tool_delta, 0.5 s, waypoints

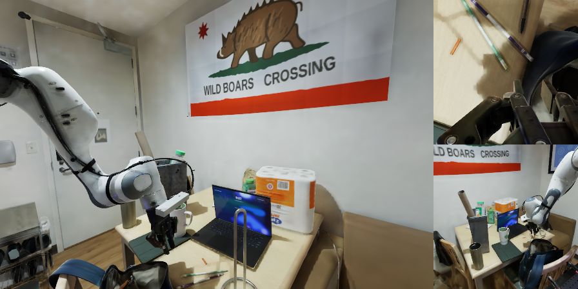R -182 445 585, 27 96 -9, -45 4 -89, 28. Camera 582, 0 12 99, 100 2 0

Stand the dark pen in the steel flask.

R561498594489492519501
